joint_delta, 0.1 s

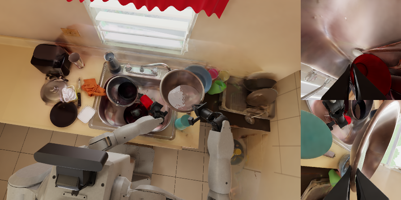R joints 23 -52 -26 115 21 35 60, 467 -424 369, 52 50 -70, 55 43 72, 9. L joints 19 -7 -59 -63 -108 42 64, 540 -183 60, 70 22 -68, -68 49 -55, 8. Camera 198 -197 1304, 28 4 -96, 14 -99 0

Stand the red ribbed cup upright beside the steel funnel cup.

R500500500500500500500491 L504503497480490495526492
